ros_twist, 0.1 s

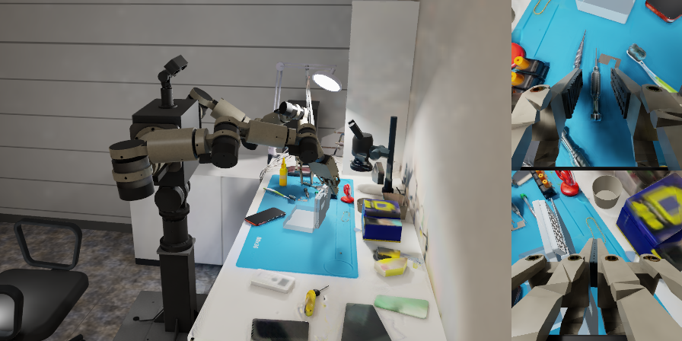R 630 -144 138, 34 47 -81, 81 -59 0, 0. L 532 129 60, 10 -64 -77, -99 -14 0, 32. Camera 518 -1775 800, -10 93 -34, 99 10 0

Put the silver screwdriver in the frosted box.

right_twist: {linear: {x: 0.034, y: 0.077, z: 0.002}, angular: {x: 0.00, y: 0.00, z: 0.00}}
right_gripper: {position: 0.000}
left_twist: {linear: {x: -0.004, y: -0.009, z: 0.006}, angular: {x: 0.00, y: 0.00, z: 0.00}}
left_gripper: {position: 0.032}
